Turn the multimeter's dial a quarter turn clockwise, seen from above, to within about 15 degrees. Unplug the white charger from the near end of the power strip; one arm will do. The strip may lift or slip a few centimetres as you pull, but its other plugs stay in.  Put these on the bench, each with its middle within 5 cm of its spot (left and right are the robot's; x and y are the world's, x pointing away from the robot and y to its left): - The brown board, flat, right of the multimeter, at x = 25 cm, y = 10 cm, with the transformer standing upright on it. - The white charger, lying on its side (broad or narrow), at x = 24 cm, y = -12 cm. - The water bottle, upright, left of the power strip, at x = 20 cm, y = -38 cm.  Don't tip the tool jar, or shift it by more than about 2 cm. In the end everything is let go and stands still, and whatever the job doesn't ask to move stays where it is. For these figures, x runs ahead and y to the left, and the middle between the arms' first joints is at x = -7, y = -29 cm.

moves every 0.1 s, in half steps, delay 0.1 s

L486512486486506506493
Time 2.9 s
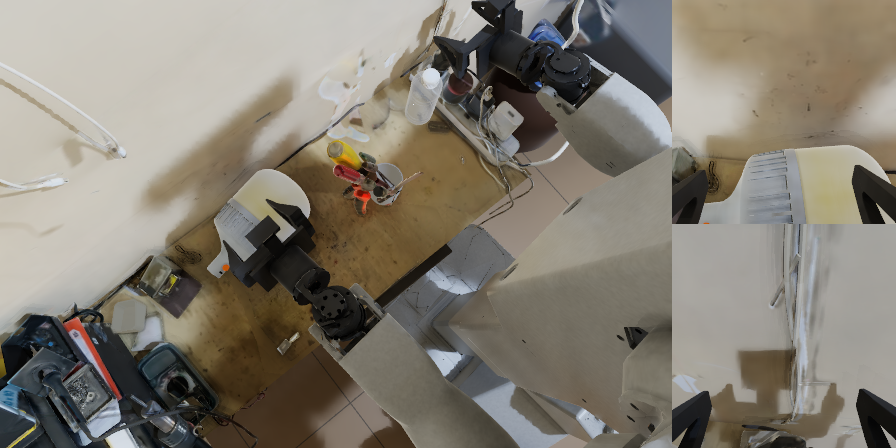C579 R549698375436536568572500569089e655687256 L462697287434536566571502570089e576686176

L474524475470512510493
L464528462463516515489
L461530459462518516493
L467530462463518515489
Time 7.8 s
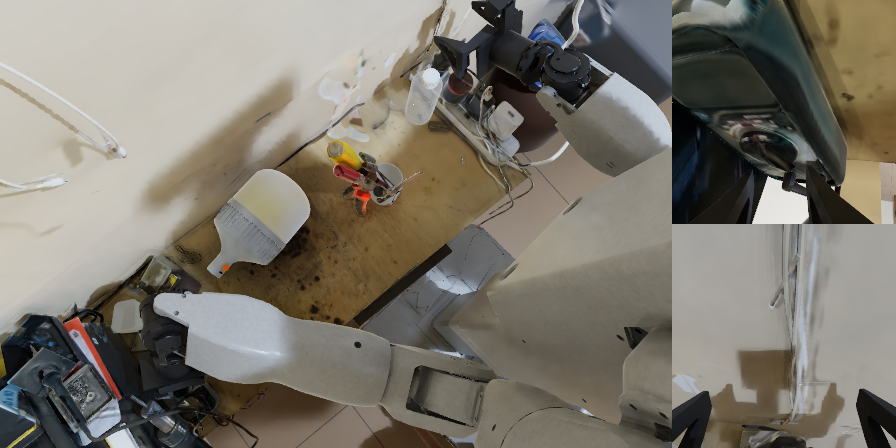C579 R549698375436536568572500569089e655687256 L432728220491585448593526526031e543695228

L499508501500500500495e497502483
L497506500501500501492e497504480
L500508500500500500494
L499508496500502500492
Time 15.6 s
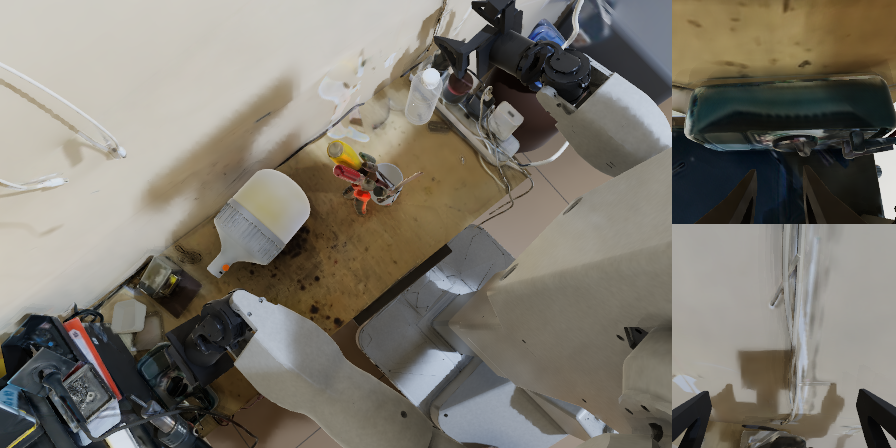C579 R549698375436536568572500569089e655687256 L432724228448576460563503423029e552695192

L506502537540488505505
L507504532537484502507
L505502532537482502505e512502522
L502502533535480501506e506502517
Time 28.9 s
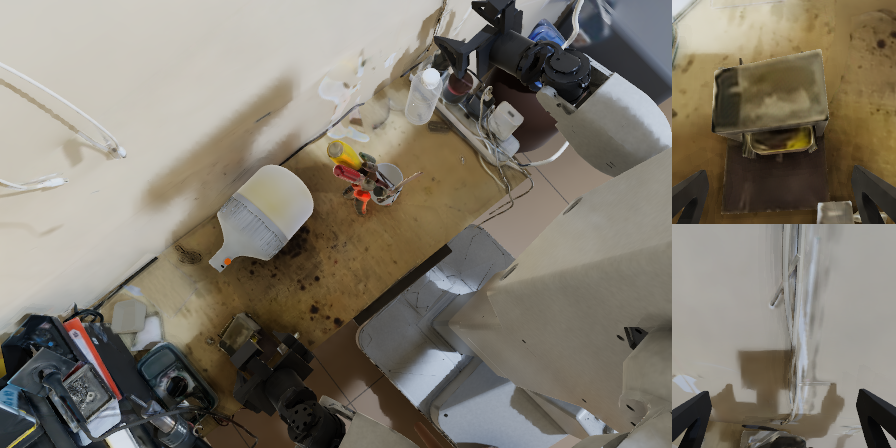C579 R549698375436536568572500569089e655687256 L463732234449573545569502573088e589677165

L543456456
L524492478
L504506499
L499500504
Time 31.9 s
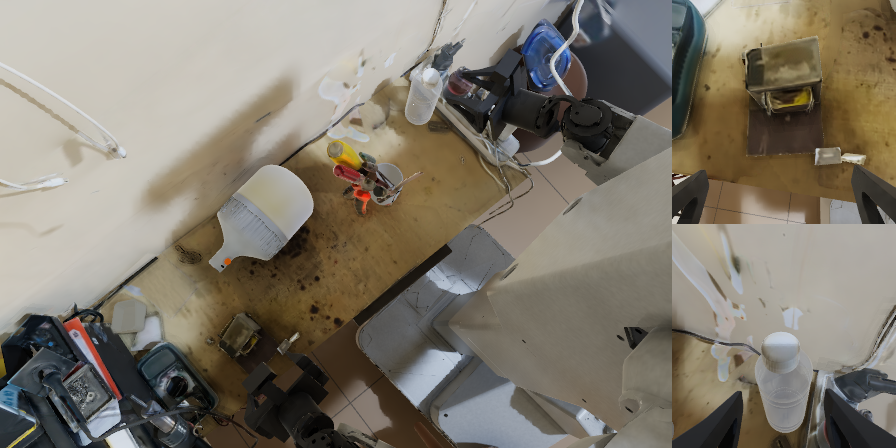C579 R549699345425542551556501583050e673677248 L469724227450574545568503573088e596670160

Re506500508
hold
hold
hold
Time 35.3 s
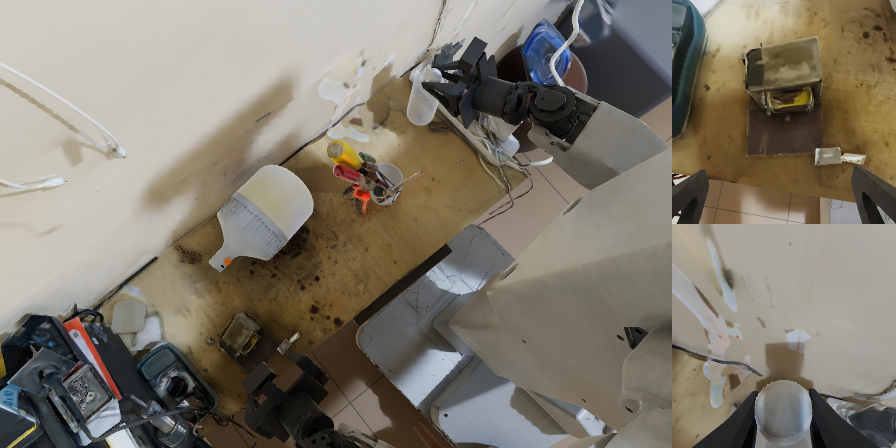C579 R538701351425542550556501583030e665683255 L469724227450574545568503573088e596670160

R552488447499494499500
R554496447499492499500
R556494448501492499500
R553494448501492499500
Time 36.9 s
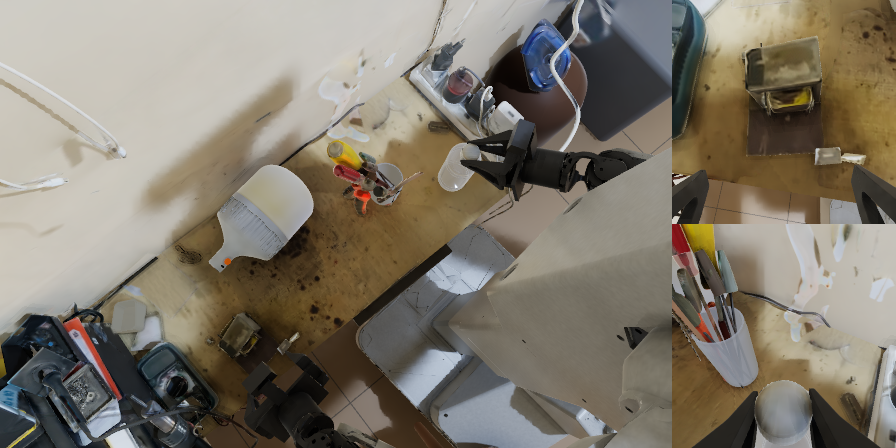C579 R552702316416543533537500593030e694662250 L469724227450574545568503573088e596670160

R499510504
R499514501
R499510501e510502530
R499504504e510502530
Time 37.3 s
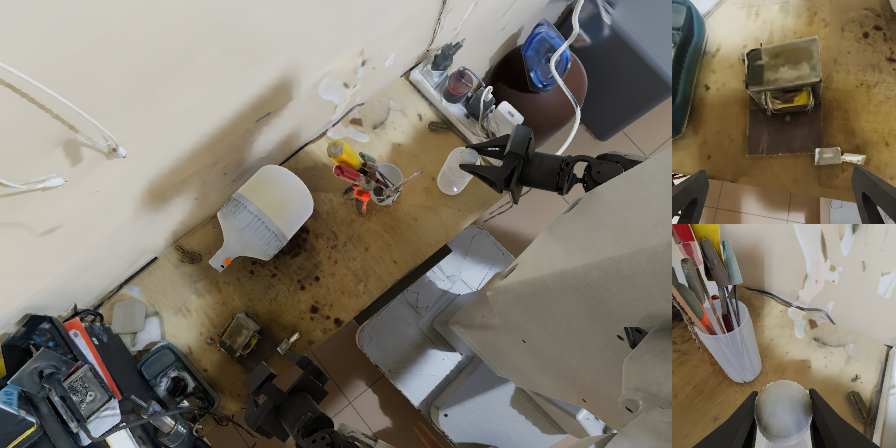C579 R551704316416542533536500593030e695663254 L469724227450574545568503573088e596670160

hold
hold
hold
hold
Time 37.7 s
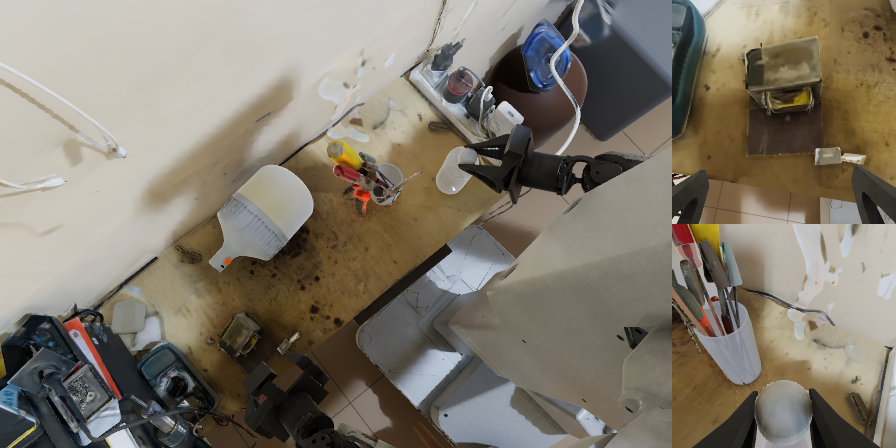C579 R551704316415542533536500593030e697663257 L469724227450574545568503573088e596670160

R501502501499500499520
R501502501500500500520
R500500500500500500513
hold
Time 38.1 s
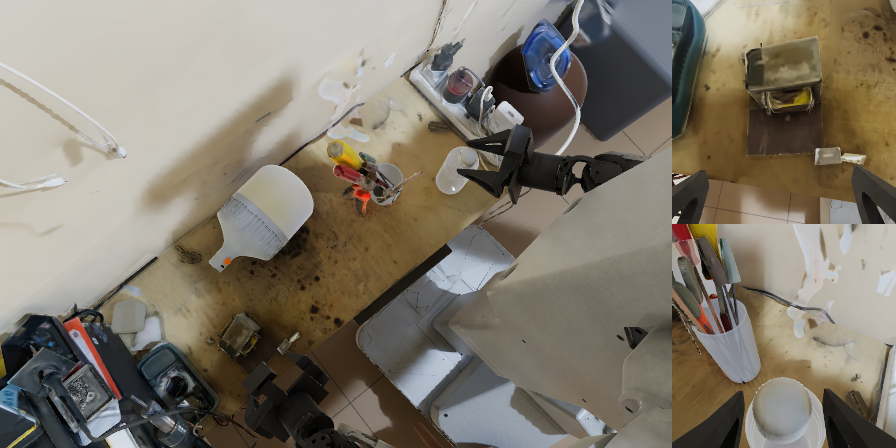C579 R551705316416543533536500593048e697663257 L469724227450574545568503573088e596670160

hold
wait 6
R528496488500506500500
R555492475501512501500
R563494467500512500500e555430484
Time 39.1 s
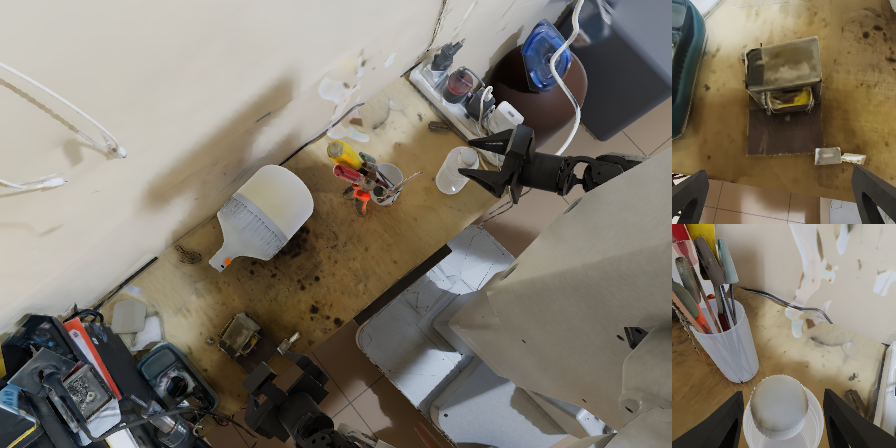C579 R554704316416541535538499592049e698661257 L469724227450574545568503573088e596670160

R568508479497514500500e554434499
R569512503500516503500
R565512516504516501500
R560522516503512500500e560460628
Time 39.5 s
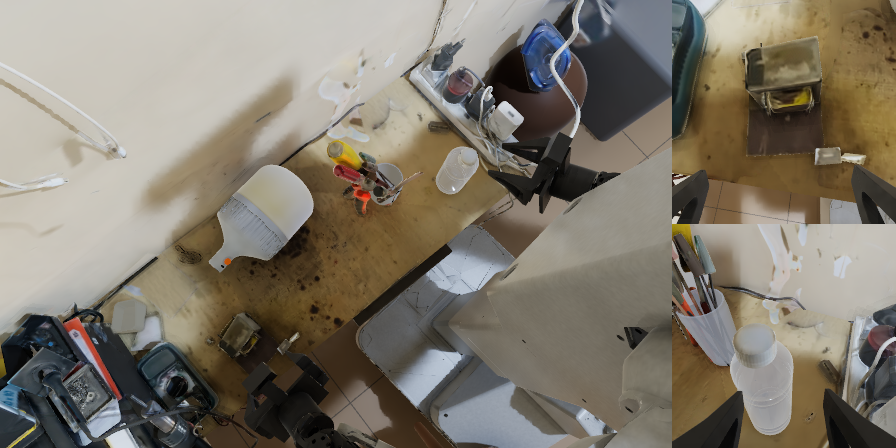C579 R566703315420539546550500586049e708649258 L469724227450574545568503573088e596670160

R561530526501514501500e550464632
R561532535501516501500e537468611
R558538540501520501500e522480578
R547538540503520500500
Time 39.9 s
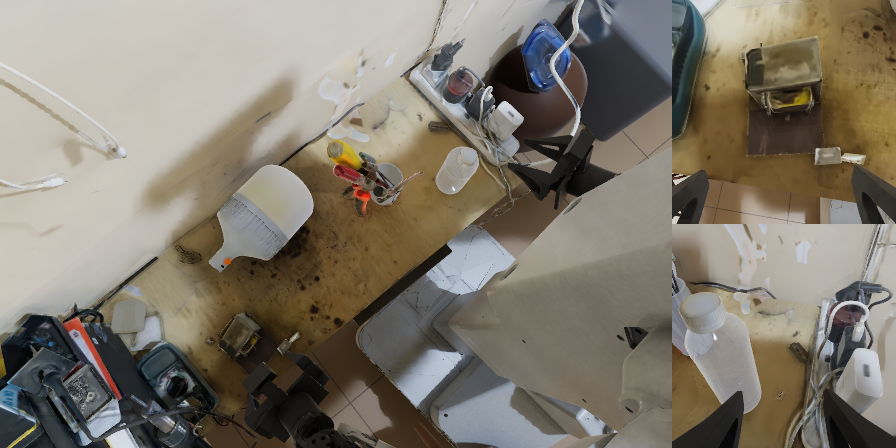C579 R577707320425538555559500581049e715644275 L469724227450574545568503573088e596670160

R533534535503518503500
R519518518500510503500e500502540
R510516518501510501500e499506561
R506516523503506500500e497510564
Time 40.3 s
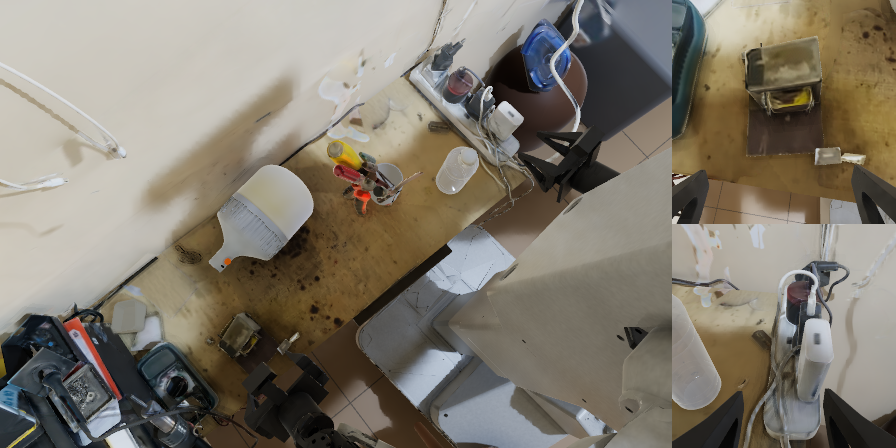C579 R583714325432537563568500573049e716644279 L469724227450574545568503573088e596670160

R502514530503508503500
R505514521501508501500
R504514516501508501500e493510524
R504512513500506503500e496506533
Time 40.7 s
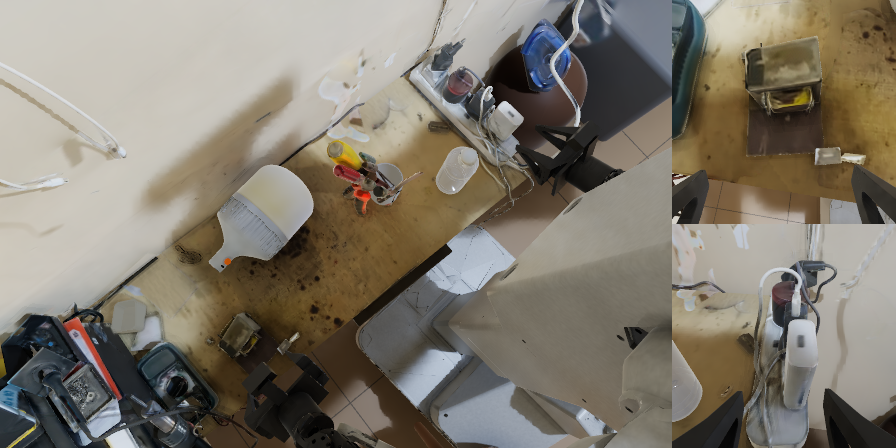C579 R584716329435535568572500569049e715646286 L469724227450574545568503573088e596670160

R500510514501502501500
R503506520503506500500
R504508513500506500500
R503506506e497504514
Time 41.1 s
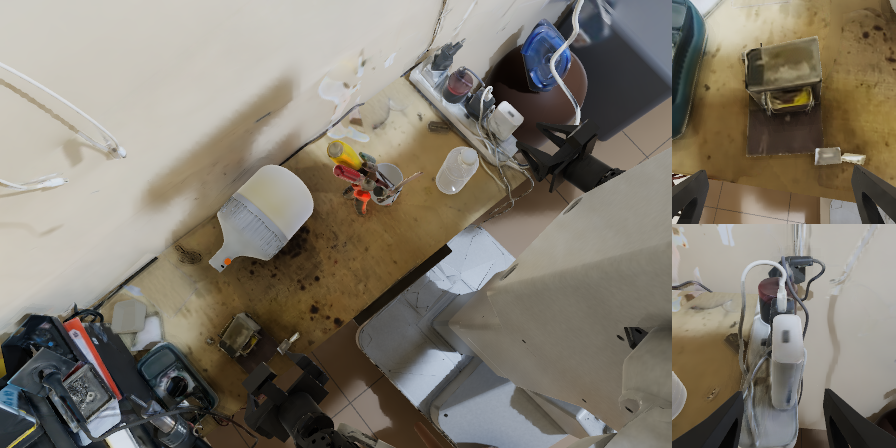C579 R585718332437535570574500567049e714647289 L469724227450574545568503573088e596670160

R500504503e499502518
hold
hold
hold
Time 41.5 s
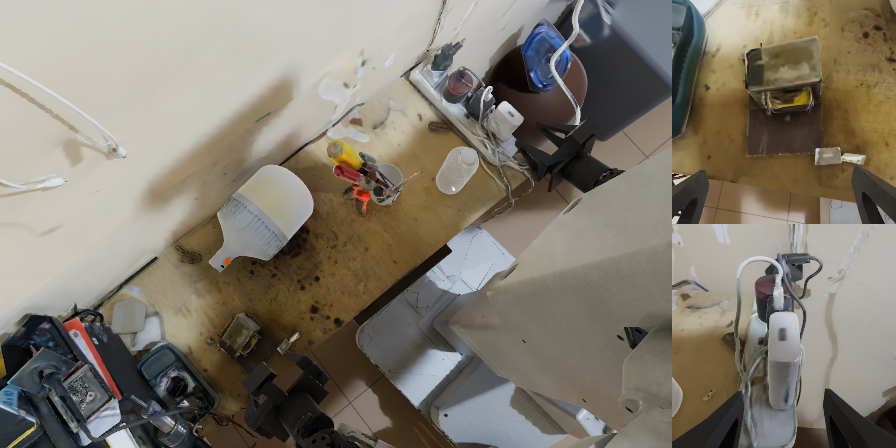C579 R585719332438535570575500566049e714648291 L469724227450574545568503573088e596670160

hold
R489508514500498500500
R478512526500496500500
R472512531501494501500
R479506524
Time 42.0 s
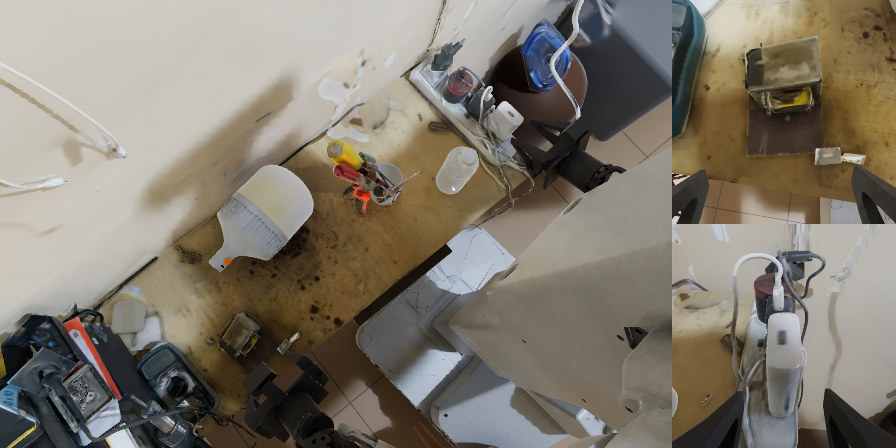C579 R582720335437535569574501567049e712650292 L469724227450574545568503573088e596670160

R485506519501498499495
R487506516501500499495e490510521
R486506514e490510521
R486504514
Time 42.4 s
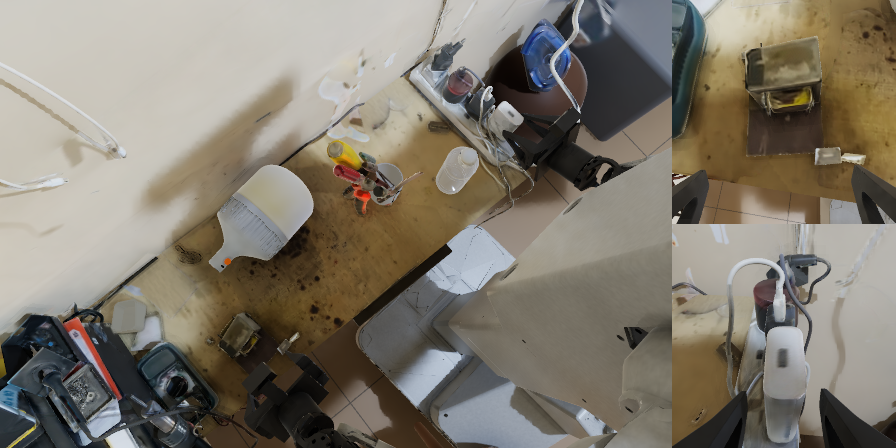C579 R579722338436534569573501568044e710652295 L469724227450574545568503573088e596670160

R489504514
R490504513
R489504511
R490504507
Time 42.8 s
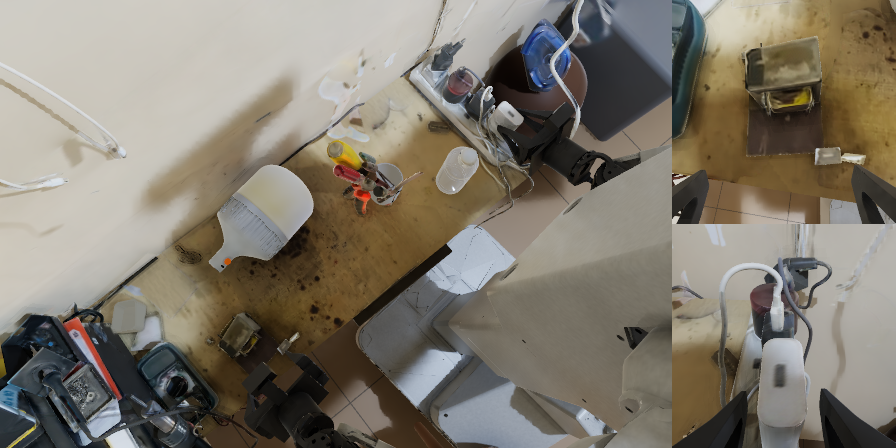C579 R577722341436534569573500568044e709654297 L469724227450574545568503573088e596670160

R494502503499500499460
R500502500499498499460
R500502500500498500470
R500502500500500500478
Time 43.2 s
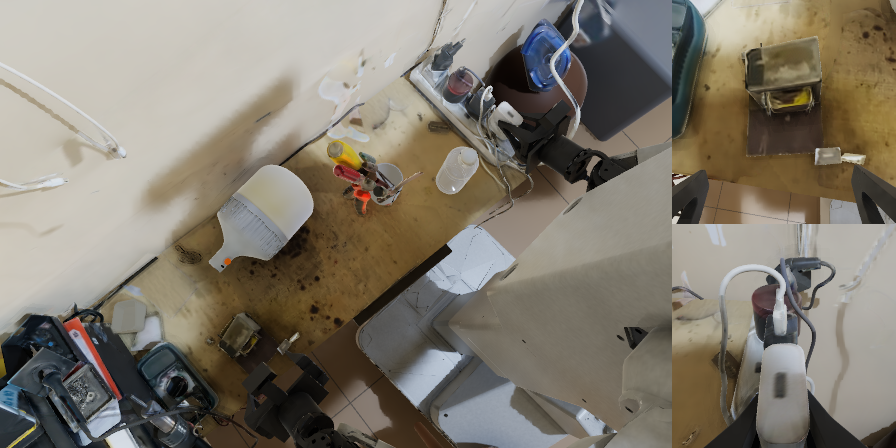C579 R576723341436534569573501568023e708655297 L469724227450574545568503573088e596670160

R500500500500500500478
R501500499500500500478
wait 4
R499490501
R497480500
R496474501
R496468504
R496460504
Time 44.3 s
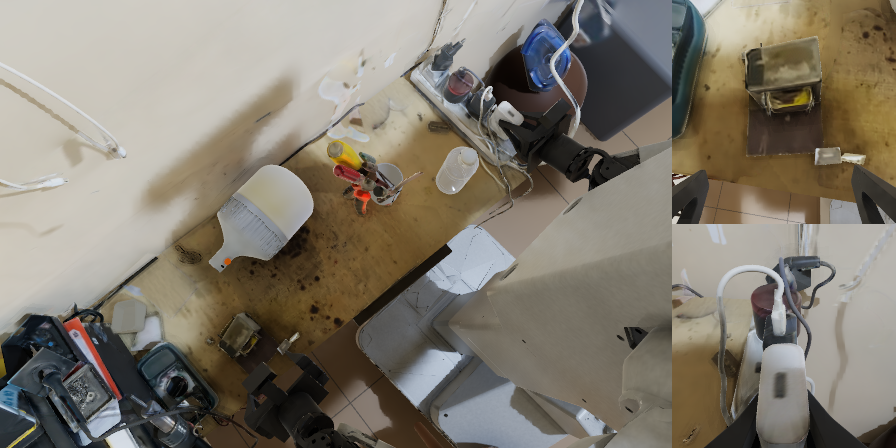C579 R576722341436536568573500568023e709654298 L469724227450574545568503573088e596670160

R493452504
R492438503
R492424503
R489436503504498507490
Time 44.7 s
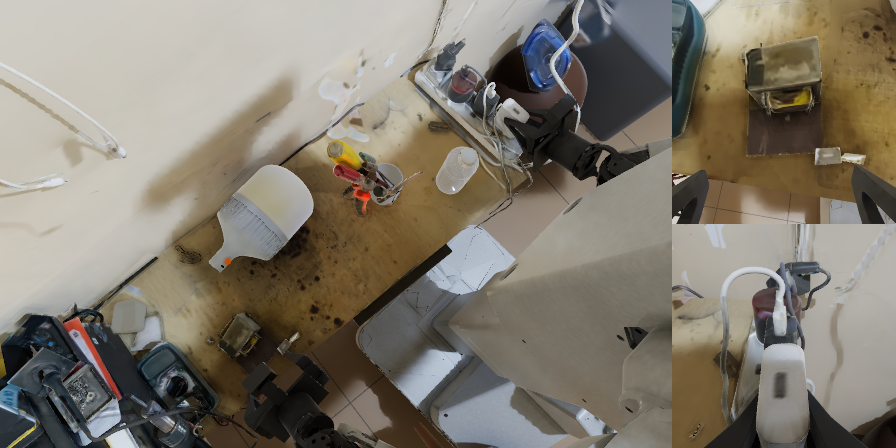C579 R578717341438540568573499568023e710651299 L469724227450574545568503573088e596670160

R487454504506498508490
R486466506506500508490
R494490503
R496494501
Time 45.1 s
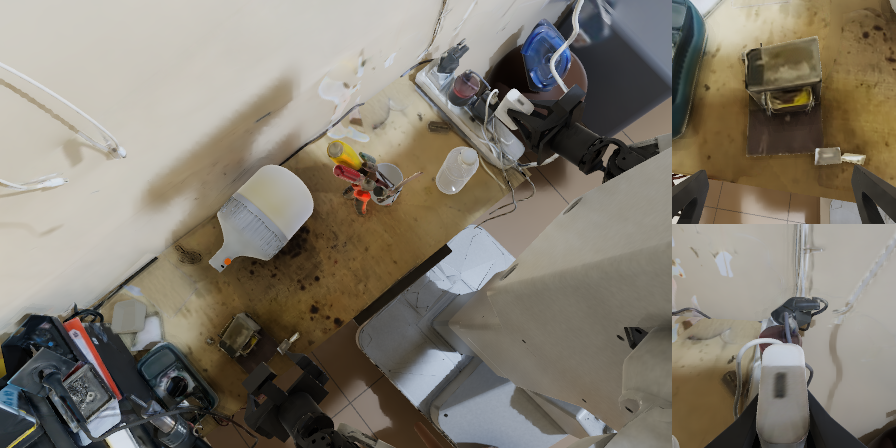C579 R576710341436536568573500568023e712649301 L469724227450574545568503573088e596670160

R497496503
R499496501
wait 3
R488470483506484500490
R478440462513470501490
R468422452514460503490
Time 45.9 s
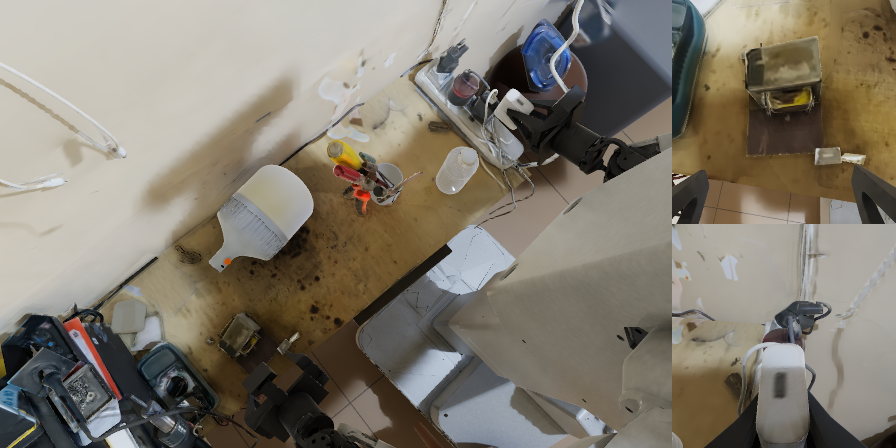C579 R574706340432533566569498572023e712648303 L469724227450574545568503573088e596670160

R468432452511460500490
R467442451511460500490
R464442448510462501490e490458596
R464448445510462501490e483462595
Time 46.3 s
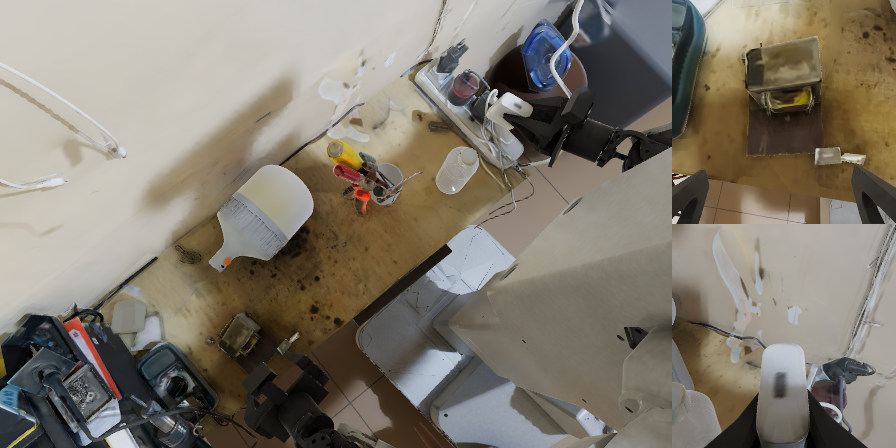C579 R567692331416526548548493588023e714639317 L469724227450574545568503573088e596670160

R458446445513458501490e478466588
R460450450514458503490
R465464447511462500490
R471484441511464497490
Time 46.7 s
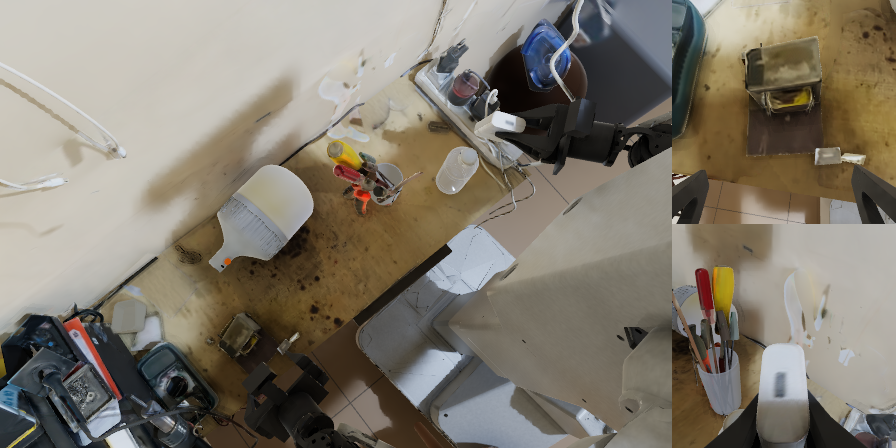C579 R559682320405521524522486597023e710635330 L469724227450574545568503573088e596670160

R472494440513464496490
R471510444513464496490
R467524445513464493490
R465540450511470491490
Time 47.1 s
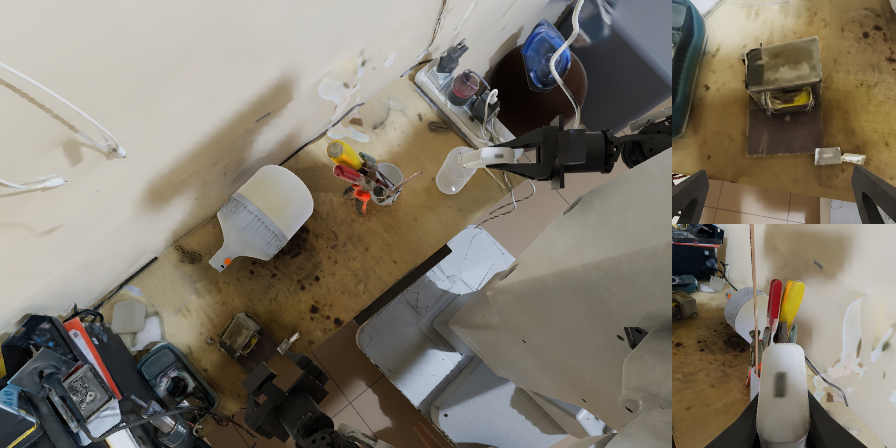C579 R553681306403522499494477597023e707638333 L469724227450574545568503573088e596670160

R464548459513474490490
R471538469510482493490
R469538472510482493490
R464544465510480493490
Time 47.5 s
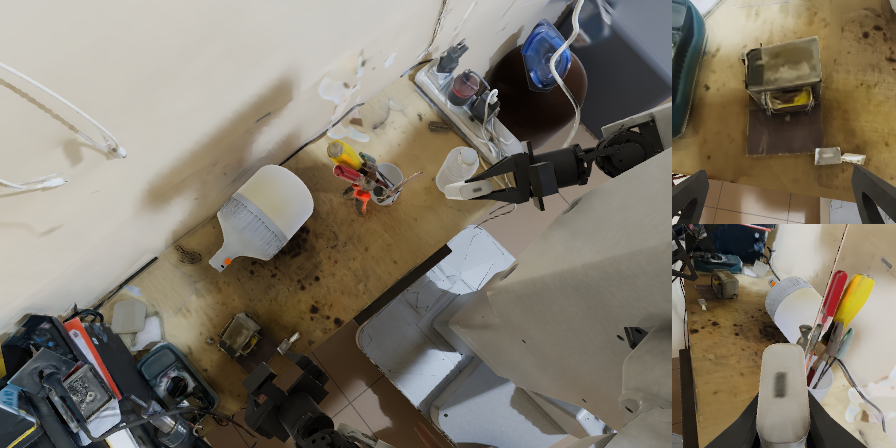C579 R548690297406530483474471592023e701648331 L469724227450574545568503573088e596670160

R461548462510480493490
R459546465513482493490
R460550467514482491490
R459546468514482491490
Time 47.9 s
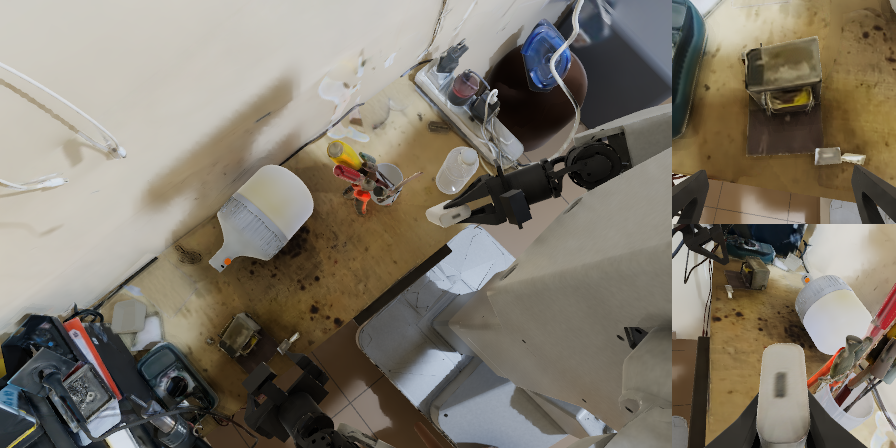C579 R541699289411536471459465584023e694659328 L469724227450574545568503573088e596670160

R454544469515484493490
R452546469518482493490
R457536472516484496490
R454536475521484495490e442546491
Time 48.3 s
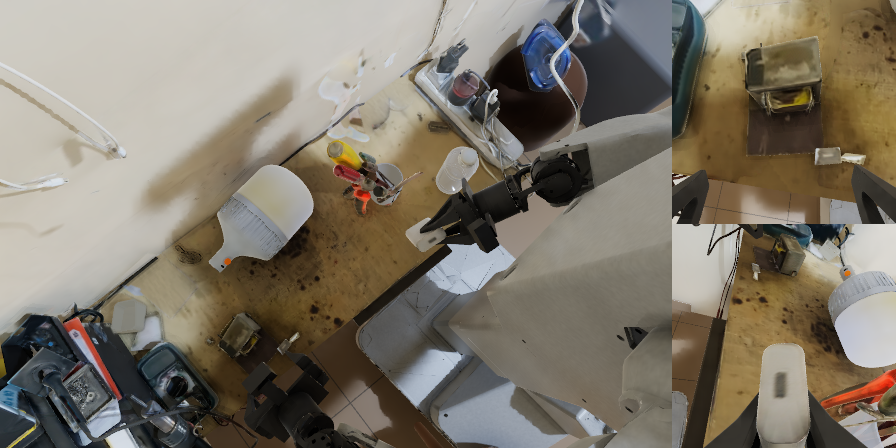C579 R534710282418545465445458572023e683669327 L469724227450574545568503573088e596670160

R453542474527484495490e435546492
R463528481516490496490
R463524481517488497490
R462534488528484497490
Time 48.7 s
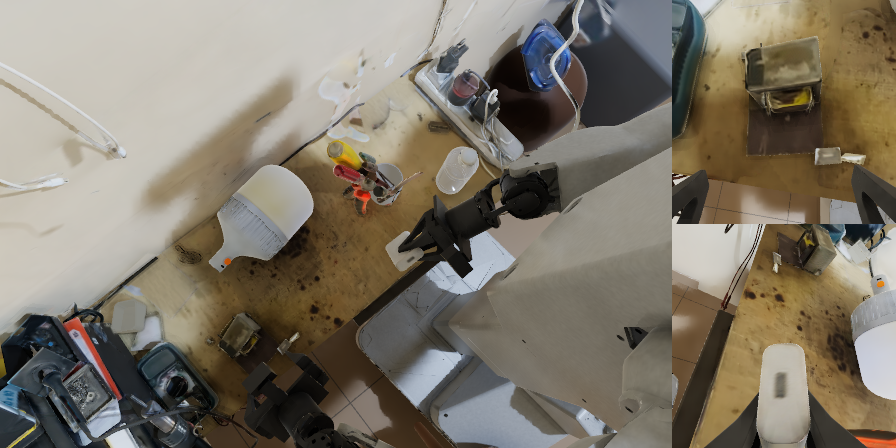C579 R526716277423553463437449559023e671677326 L469724227450574545568503573088e596670160

R454534481534482497490
R449526484533484498490
R455522489533484498490
R460518489534482500490
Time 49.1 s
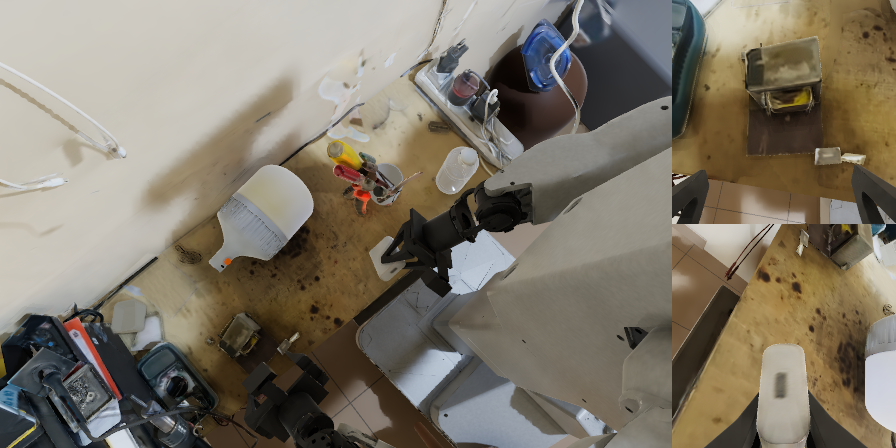C579 R519724273430563467429440537023e660681328 L469724227450574545568503573088e596670160

R473508496520490500490
R476506496520490500490
R477510495524488498490
R484510490520490497490
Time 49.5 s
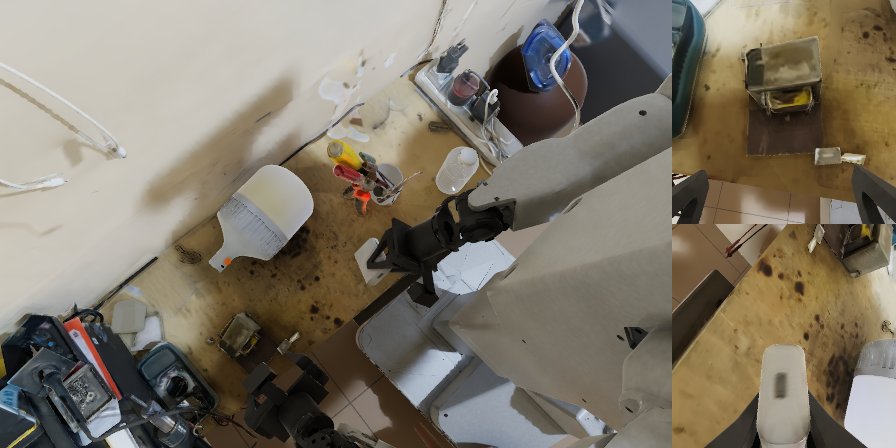C579 R514726272433569472426435518023e650683331 L469724227450574545568503573088e596670160

R477500495518492501490
R484504499521490498490
R489506494520488497490
R486502495524488495490
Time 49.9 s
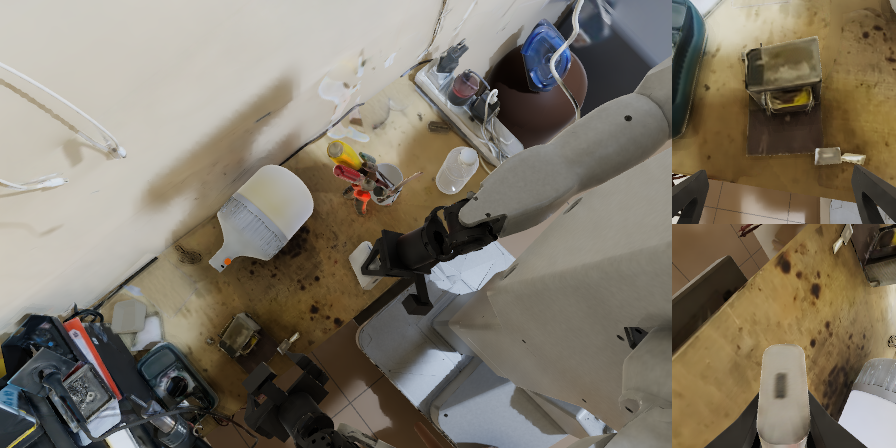C579 R512728271437574477424435501023e642684334 L469724227450574545568503573088e596670160

R484504496531486494490
R484502496532484493490
R480500497532484493490
R486498500518492496490
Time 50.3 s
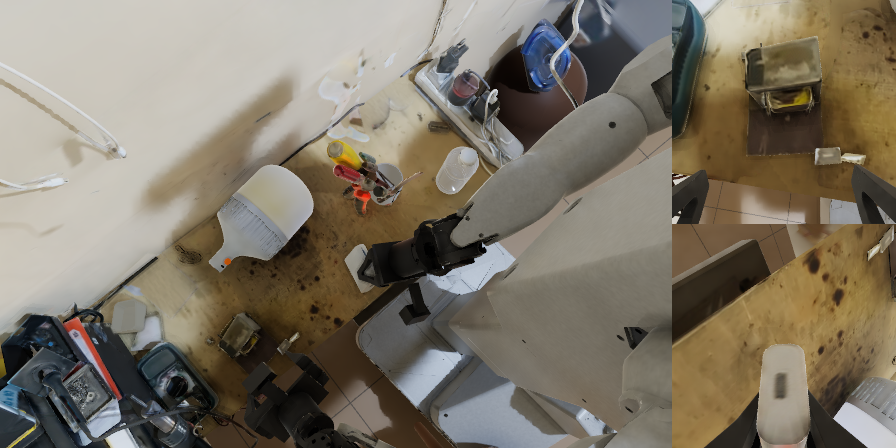C579 R510730270443581488422442479023e633683337 L469724227450574545568503573088e596670160

R490494499e487504496
hold
R510508496
R508508494
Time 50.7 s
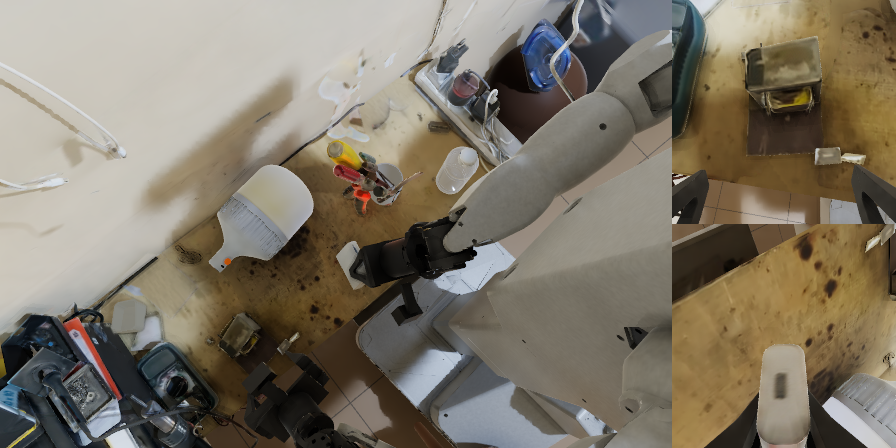C579 R507728271443582491422443474023e628683337 L469724227450574545568503573088e596670160

R507506496
R506504497
R503504497
hold
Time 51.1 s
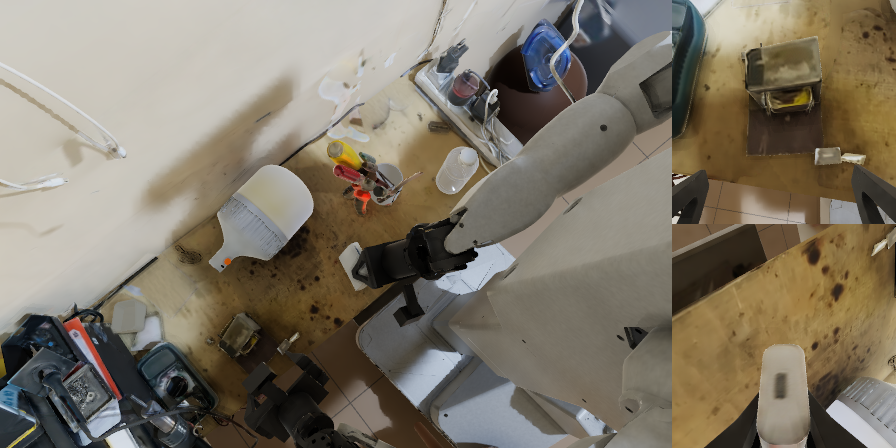C579 R508729271444582491422444474023e628684337 L469724227450574545568503573088e596670160

hold
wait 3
R496502501513496490490
R494504503525492480490
R482500499529488478490
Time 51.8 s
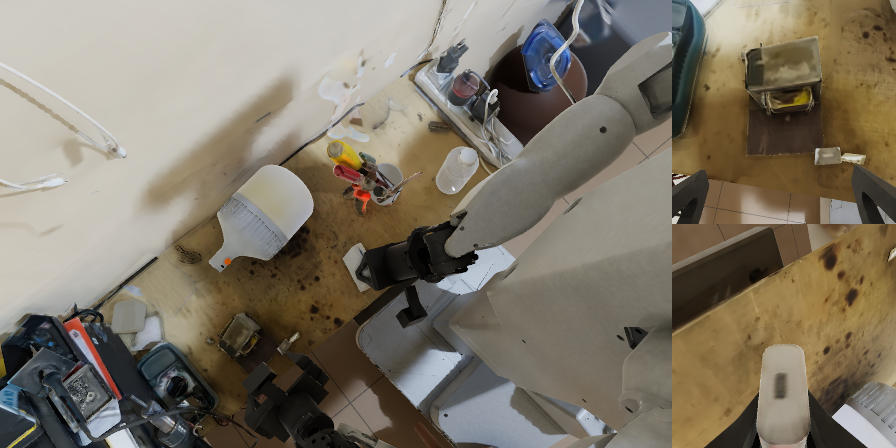C579 R511731270450586494418451470023e626684337 L469724227450574545568503573088e596670160

R463490503530488484490
R468496507532488481490
R475504503531488480490
R476506499527490481490
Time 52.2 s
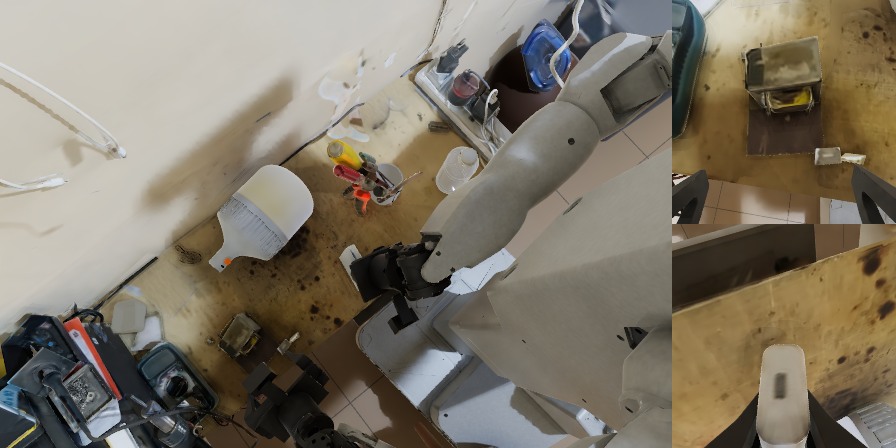C579 R508732270464593510415472455023e610683336 L469724227450574545568503573088e596670160

R476506502522492486490
R477504503520492488490
R486500503513496493490e474502483
R490502502506498497490e493506485
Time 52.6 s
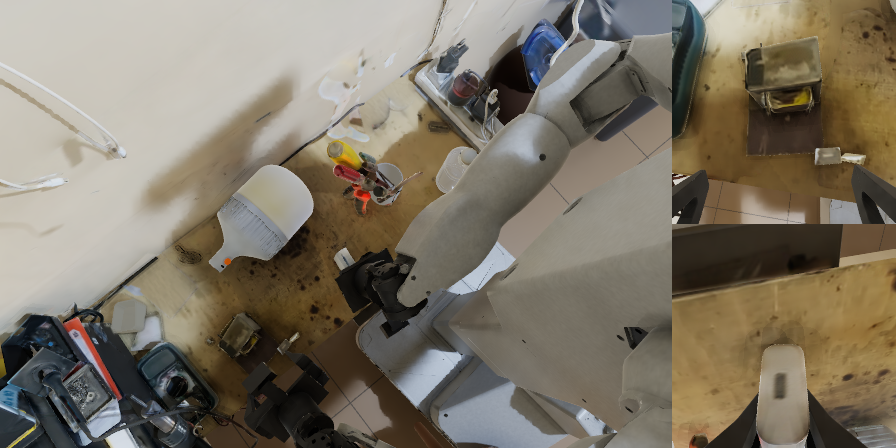C579 R505735271474594522416488448023e599682333 L469724227450574545568503573088e596670160

R494508503
R501516501503500497490
R501510501
R499504501
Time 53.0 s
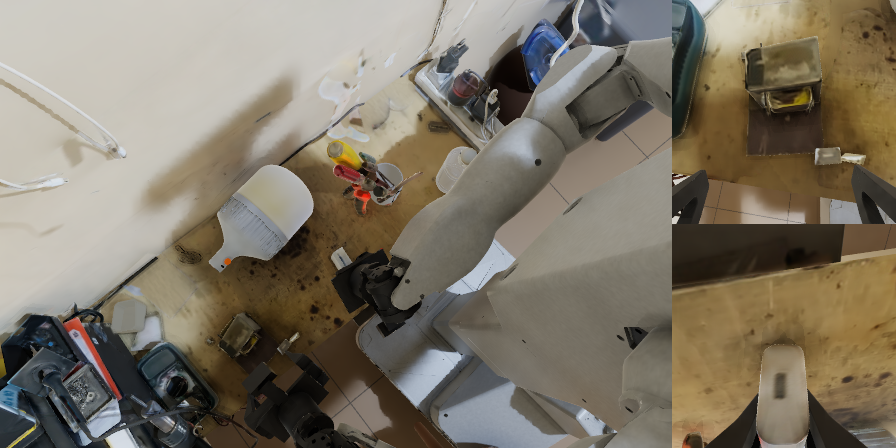C579 R504736271474594523416490447023e598683332 L469724227450574545568503573088e596670160

hold
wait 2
R500500500501498501527
R500500500501498501527
R499500501500500500524
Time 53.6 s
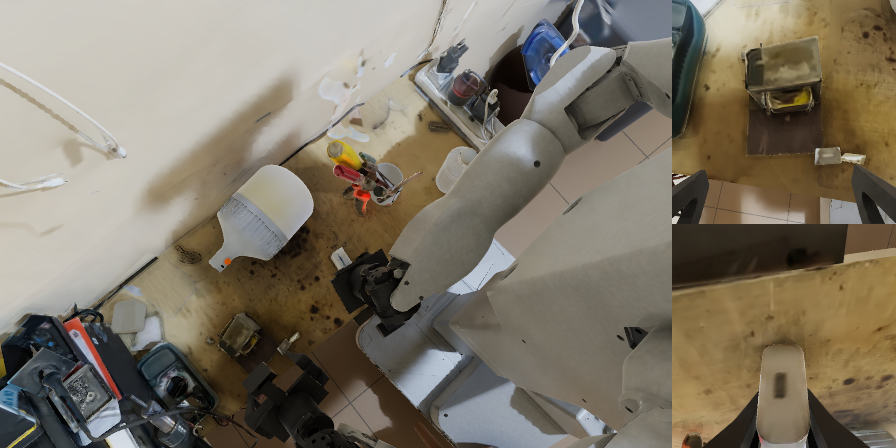C579 R504736271474594524416490447034e598683331 L469724227450574545568503573088e596670160

R499500501500500500506
hold
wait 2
R501470499493500507505
R504440496487500516505
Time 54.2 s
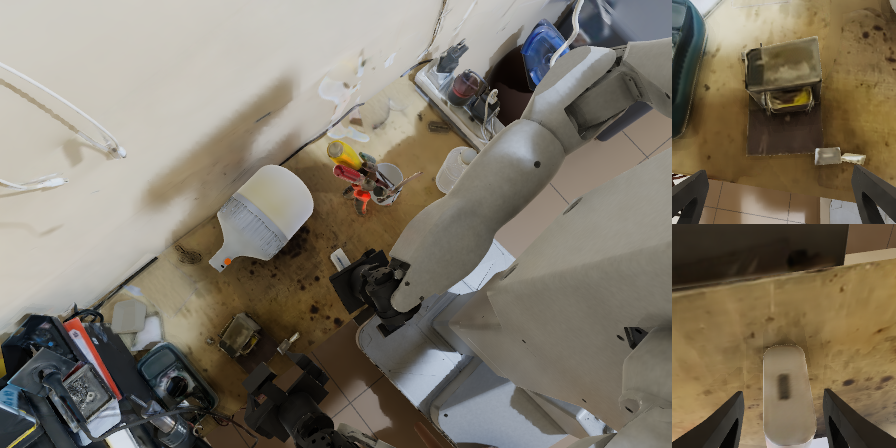C579 R504736271474594523416490447049e598683332 L469724227450574545568503573088e596670160

R507424498486502517500
R509428503487502516500
R506458503492500509500
R504486504
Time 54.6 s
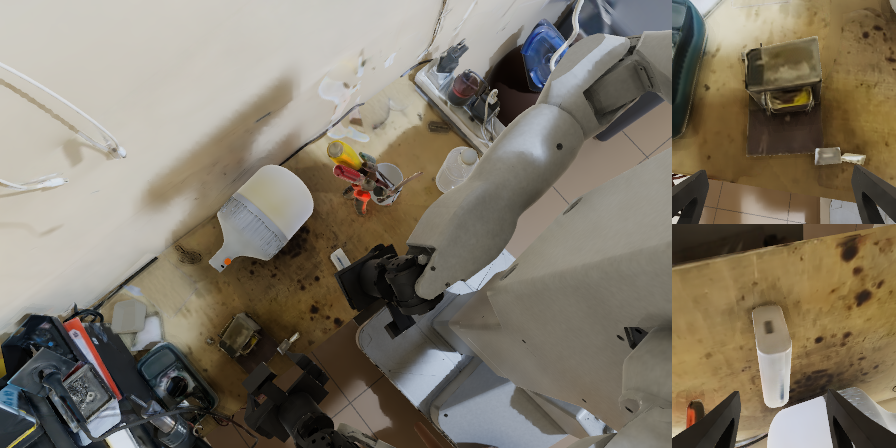C579 R505722269464592515418477447053e602682336 L469724227450574545568503573088e596670160

R501502504
hold
hold
hold
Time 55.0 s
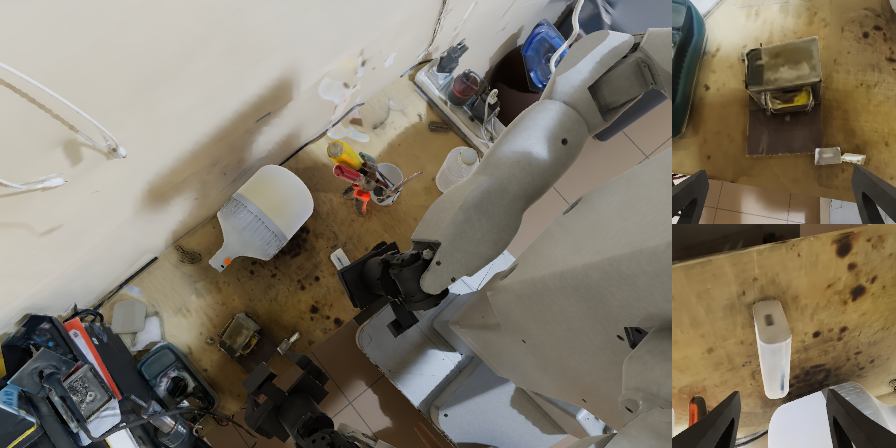C579 R506722270463592514418476448053e603681337 L469724227450574545568503573088e596670160

hold
hold
hold
hold
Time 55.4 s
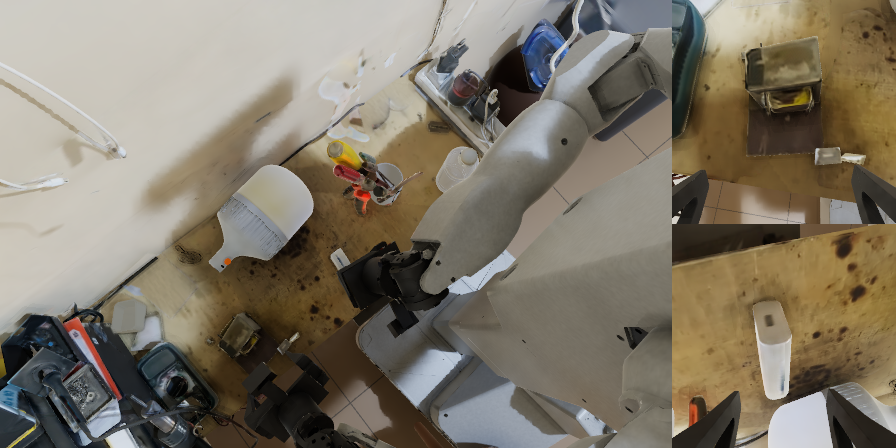C579 R506722270464592514418476448053e603681337 L469724227450574545568503573088e596670160

hold
hold
hold
hold
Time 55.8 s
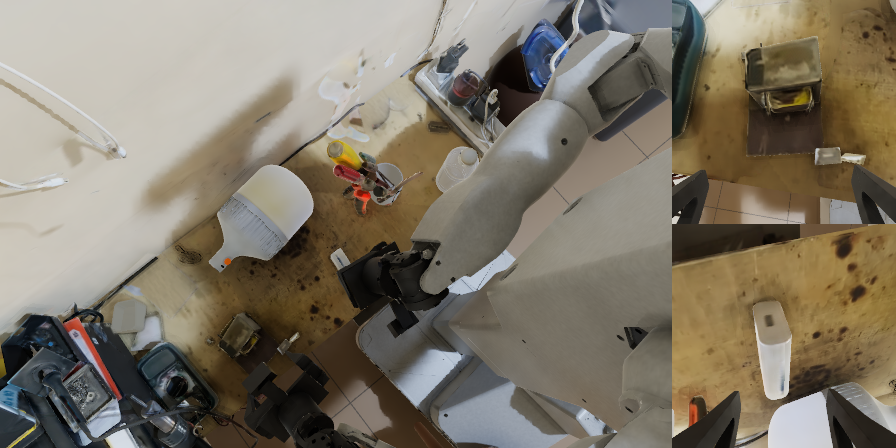C579 R506722270464592514418476448053e603681337 L469724227450574545568503573088e596670160

hold
hold
hold
hold
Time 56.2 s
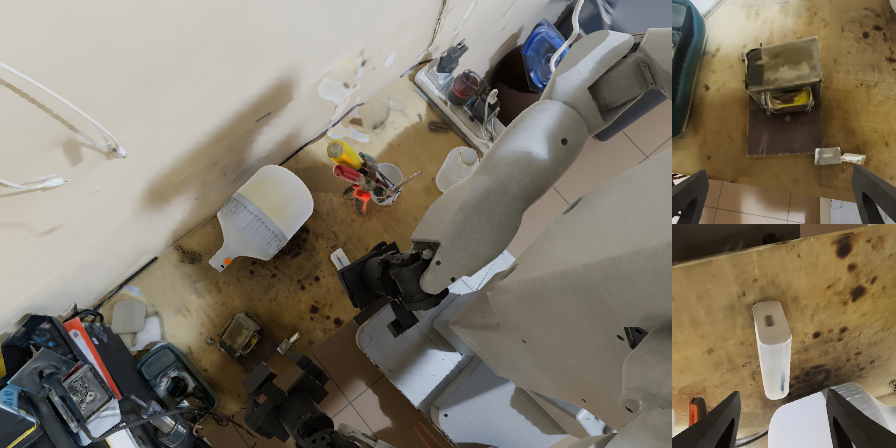C579 R506722270464592514418476448053e603681337 L469724227450574545568503573088e596670160

done
